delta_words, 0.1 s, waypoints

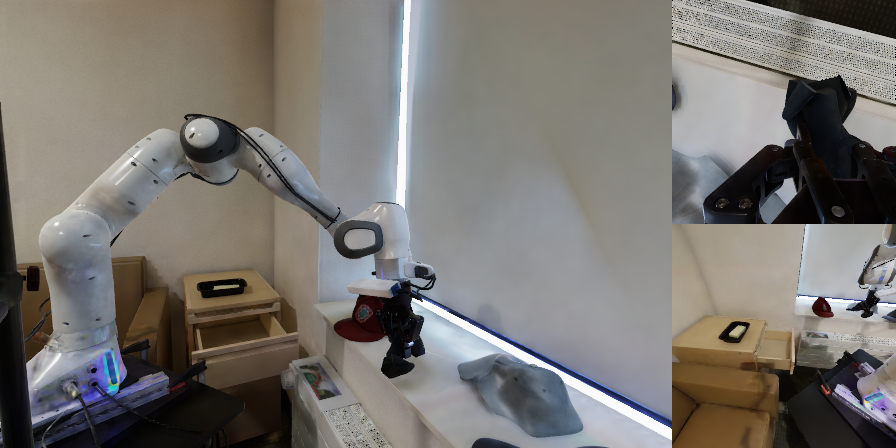R 162 383 729, 11 98 -16, -58 20 79, 29. Camera 521, 0 12 99, 100 -2 0

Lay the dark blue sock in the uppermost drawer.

R left 52 up 27 away 71 tipaway 6 ccw 12 tipleft 3 close 29
